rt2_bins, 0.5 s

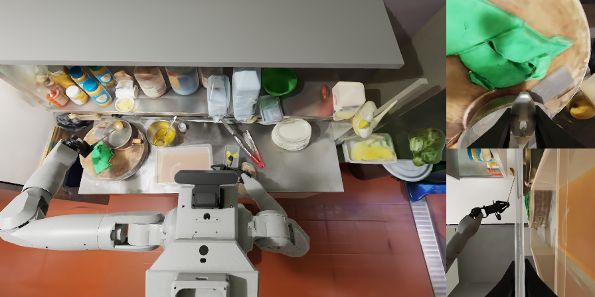R 349 13 150, 33 94 -1, 0 -1 -100, 8. L 445 750 229, 29 13 -95, 60 75 28, 22. Camera 28 -48 1410, 33 0 -94, 0 -100 0

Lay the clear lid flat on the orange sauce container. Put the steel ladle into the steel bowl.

0 127 128 129 128 128 128 255 134 136 128 129 130 121 255
